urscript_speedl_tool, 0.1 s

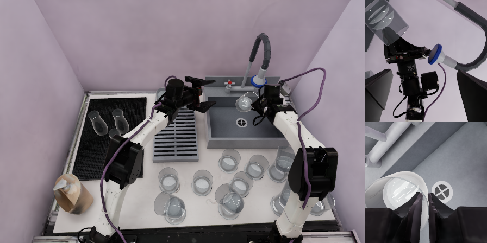R 344 773 633, 18 61 77, 73 44 -52, 6. L 128 678 623, 78 21 58, -11 -88 47, 85. Camera 934, 1 82 57, 100 -1 0

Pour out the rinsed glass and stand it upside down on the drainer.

speedl(in_tool([-0.003, 0.002, 0.003, -0.02, -0.02, 0.01]), a=5) # right
rq_move(255) # right
speedl(in_tool([0.007, -0.008, -0.001, 0.03, 0.01, -0.02]), a=5) # left
rq_move(0) # left
